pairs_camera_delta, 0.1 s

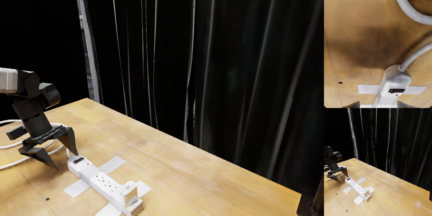R -272 146 599, 32 90 30, 47 -43 77, 66. Camera 456, 1 -90 -43

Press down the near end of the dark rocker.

position x=+0 y=+3 z=+0 rotation rx=-0.5 ry=-0.5 rz=+0.1 grip=-1
